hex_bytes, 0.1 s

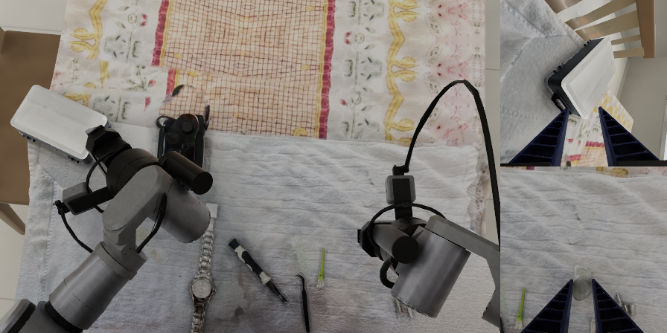R 238 1050 198, -1 92 40, 100 0 3, 27. L -276 1019 350, -60 61 52, -34 -78 52, 42. Camera 1104, 0 96 29, 100 0 0

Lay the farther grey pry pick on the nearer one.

7FD80A83D800800800C8C800800800800800800977
